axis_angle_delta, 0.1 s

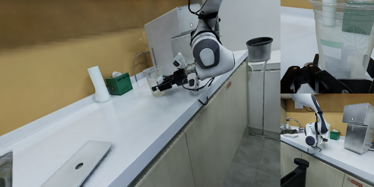R 668 -44 47, 90 38 -20, 39 -92 1, 75. Camera 193 442 254, 74 -59 -31, -67 -70 -26

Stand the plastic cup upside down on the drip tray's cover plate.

position: -0.2 0.5 3.4; rotation: 0.94 0.10 -0.32 0.4
